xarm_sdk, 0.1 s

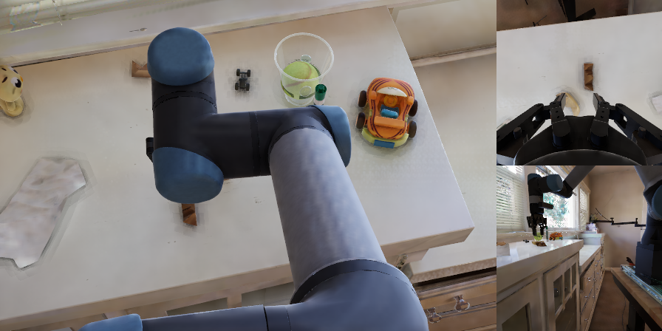R 604 -153 74, -1 -1 -100, 44 90 -1, 50. Camera 162 25 1004, 39 -24 -89, -52 -86 0
arm.set_servo_cartesian([604.3, -153.2, 74.3, -179.6, -0.2, 154.1])
arm.set_gripper_position(501)

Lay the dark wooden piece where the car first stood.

arm.set_servo_cartesian([584.4, -118.7, 61.2, -179.6, -0.2, 156.6])
arm.set_gripper_position(503)
